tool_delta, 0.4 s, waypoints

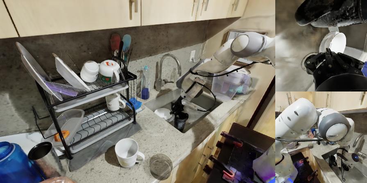R 267 720 845, -53 85 -6, -85 -53 -5, 5. Camera 790, -1 52 86, 100 2 0

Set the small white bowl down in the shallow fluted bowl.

R489500507498497499514
